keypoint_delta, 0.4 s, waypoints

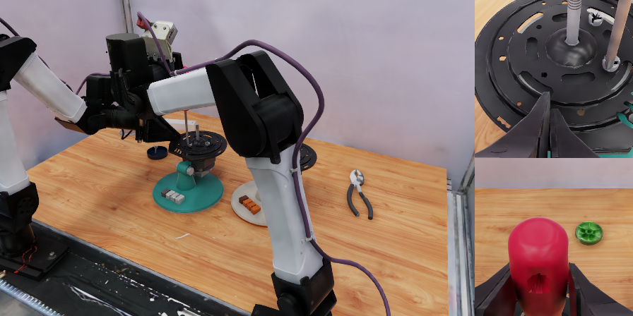R -123 285 799, 45 2 89, 89 -1 -45, 28. L -164 439 831, 99 13 5, 5 2 -100, 0. Camera 585, 0 52 85, 100 -1 0

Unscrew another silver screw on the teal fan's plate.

R503504498521502490471501516 L500500500500500500500500500
